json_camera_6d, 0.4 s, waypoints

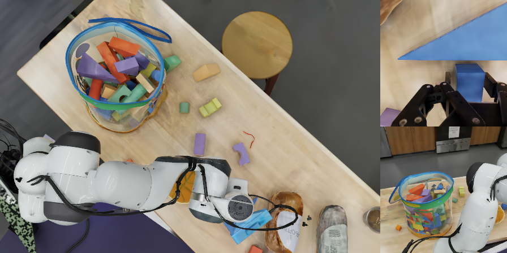R 136 276 1386, 1 17 98, -81 58 -9, 56. Camera 1436, -1 -17 -99
{"arm": {"position": [0.136, 0.276, 1.386], "rotation": [0.588, 0.796, -0.148, -0.809, 0.581, -0.090], "gripper": 0.056}}

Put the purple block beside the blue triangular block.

{"arm": {"position": [0.137, 0.269, 1.348], "rotation": [0.589, 0.795, -0.146, -0.808, 0.582, -0.093], "gripper": 0.056}}
